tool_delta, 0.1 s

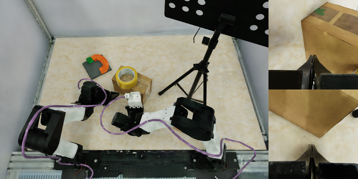R -8 928 411, 10 42 90, 99 -17 -3, 0. L -125 898 475, 43 59 68, 29 -80 52, 0. Camera 950, -3 87 48, 100 3 0

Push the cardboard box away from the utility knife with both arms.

R530481496505507516500 L500500500500500500500
